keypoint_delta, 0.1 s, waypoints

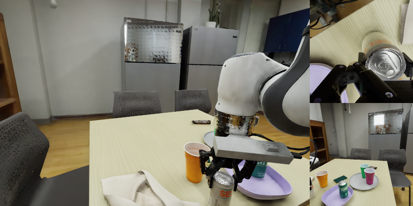R 193 322 344, -1 100 0, -99 -1 12, 59. Camera 403, 1 26 97, 100 -3 0

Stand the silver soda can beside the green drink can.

R511478495473500505530501498
